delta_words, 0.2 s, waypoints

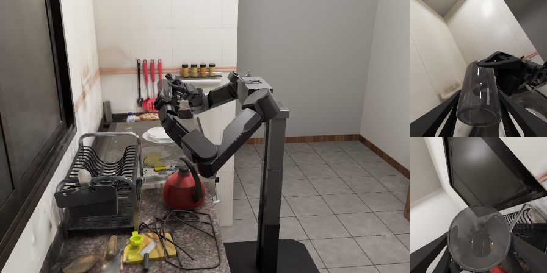R -191 450 1901, -56 -31 -77, -70 67 24, 70. L -185 472 1860, -17 -47 87, 79 46 40, 60. Base. Camera 858, 0 34 94, 100 0 0

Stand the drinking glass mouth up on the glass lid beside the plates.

R tipaway 0 close 7 L right 0 tipaway 0 close 7
